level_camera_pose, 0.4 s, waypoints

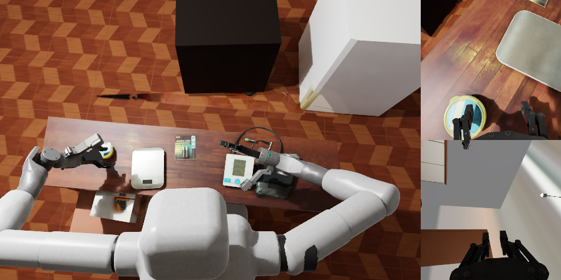R 31 964 302, -94 -22 28, 13 -94 -31, 17. L -439 1147 302, 53 81 27, 54 -7 -84, 72. Camera 1214, -1 95 31, 100 1 0
R508741326406478528513406469017 L390787326553581527554493416072

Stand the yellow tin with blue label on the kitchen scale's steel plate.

R508741326406478527513406469018 L382788335541588524551500414072
